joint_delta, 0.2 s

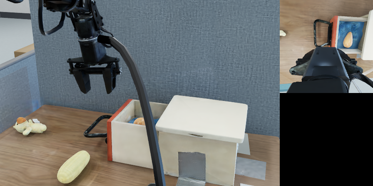R joints 10 21 -7 -5 68 7, 389 46 148, 12 -9 -99, 5 -99 10, 45. Camera -173 -244 389, 87 32 -38, 34 -94 0

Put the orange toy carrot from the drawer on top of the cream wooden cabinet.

R440530463507534475498
